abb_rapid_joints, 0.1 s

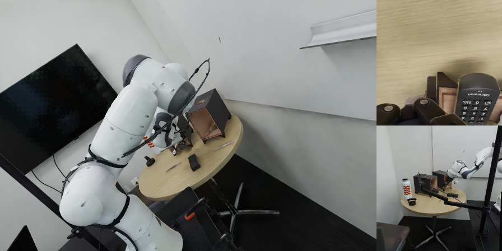R joints -8 65 68 -126 -108 142 55, 561 -248 103, 46 -14 -88, 27 96 -1, 67. Camera -583 -255 579, 94 -8 -34, -26 -80 -54
MoveAbsJ [-8.1,64.9,68.1,-126.1,-108.3,142.2,55.4], vmax, fine, tool0;
g_MoveTo 67.1;

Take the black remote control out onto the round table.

MoveAbsJ [-3.6,67.0,67.8,-120.9,-105.8,140.7,54.3], vmax, fine, tool0;
g_MoveTo 66.6;
